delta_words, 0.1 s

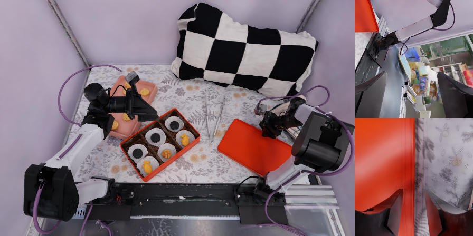R 401 833 410, -41 86 29, 55 -2 83, 34. L -87 548 342, 100 0 4, 1 -96 -29, 69. Camera 857, -2 86 51, 100 2 0

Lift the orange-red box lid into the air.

R right 0 tipaway 0 close 1 L left 4 up 1 near 7 tipaway 3 cw 2 open 1
